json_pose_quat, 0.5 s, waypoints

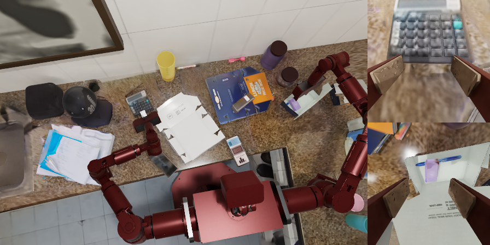R 474 -526 137, -15 -7 -99, 35 -94 1, 55. L 546 329 18, 63 17 -76, 26 -97 0, 67. Camera 164 163 1345, 22 -4 -98, -17 -99 0
{"right": {"position": [0.474, -0.526, 0.137], "rotation": [0.020, 0.980, 0.178, -0.081], "gripper": 0.055}, "left": {"position": [0.546, 0.329, 0.018], "rotation": [0.043, -0.930, -0.124, -0.343], "gripper": 0.067}}

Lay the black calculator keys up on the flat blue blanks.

{"right": {"position": [0.473, -0.529, 0.133], "rotation": [0.017, 0.981, 0.175, -0.084]}, "left": {"position": [0.571, 0.335, 0.019], "rotation": [0.041, -0.931, -0.116, -0.343], "gripper": 0.066}}
